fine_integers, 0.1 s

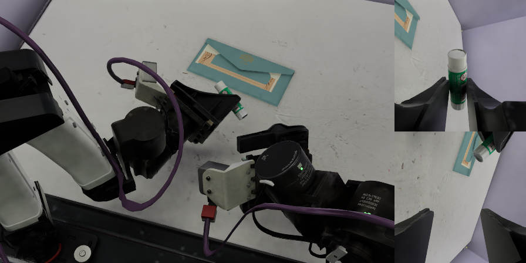R 209 -54 146, 67 45 -58, 55 23 81, 56. L 288 41 134, 92 -38 -3, -8 -27 96, 19. Camera -120 -10 702, 50 13 -86, 26 -97 0
20893,-5357,14607,13007,21359,11640,5600,28756,4062,13375,15518,7416,11205,1871

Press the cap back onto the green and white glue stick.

20448,-9371,14628,16161,20284,9844,5656,28748,3702,11989,17145,5902,13679,0
